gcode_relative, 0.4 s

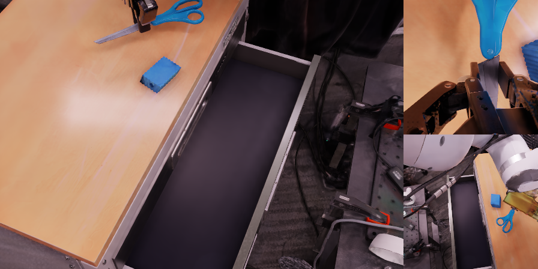R 659 -24 68, 0 1 -100, -73 68 1, 21. Camera 313 591 713, 19 -53 -83, -94 -34 0

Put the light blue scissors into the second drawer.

G91 G1 X-57.9 Y14.4 Z0.1 A-0.3 B0.2 C9.4 S0.3
